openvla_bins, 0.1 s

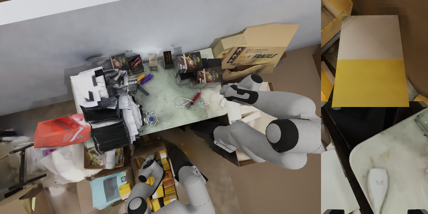R 525 -68 1051, -8 33 94, -96 -29 2, 58. L -101 502 1339, 13 -18 97, 34 -92 -22, 58. Camera 1137, 1 -9 -100

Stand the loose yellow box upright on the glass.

128 128 128 128 128 128 194 128 128 128 128 128 128 179
